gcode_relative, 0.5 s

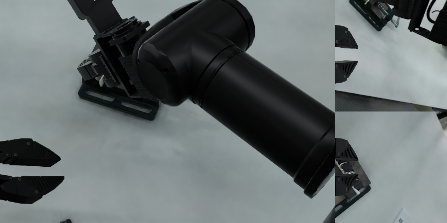R 624 133 75, 44 43 -79, 71 -71 0, 26. L 390 150 148, 32 -63 -71, -93 -36 -10, 24. Camera 165 -36 772, 47 5 -88, 10 -99 0

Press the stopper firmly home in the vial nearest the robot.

T1 G91 G1 X1.6 Y0.7 Z17.2 A0.1 B0.2 C0.2 S4.8
T2 G91 G1 X0.0 Y0.0 Z0.0 A0.0 B0.0 C0.0 S23.7
